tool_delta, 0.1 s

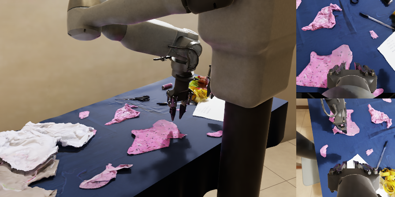R 236 530 1295, -33 92 -19, -50 -1 87, 23. L 103 580 1204, -9 98 17, 88 -1 48, 32. Camera 625, 0 39 92, 100 0 0

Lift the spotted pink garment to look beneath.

R502495504501500500499 L500503502501499499500
